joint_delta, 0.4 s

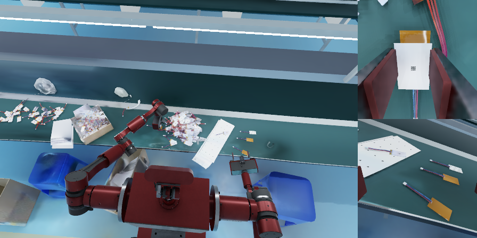R joints 74 -67 -80 -127 18 42 -8, 390 -421 121, 94 0 -35, 10 -95 29, 92. L joints -139 -103 136 -51 -25 95 52, 615 160 34, 1 1 -100, -100 10 -1, 26. Camera -136 -41 1335, 53 3 -84, 8 -100 1

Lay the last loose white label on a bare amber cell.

L501498500507501494500496
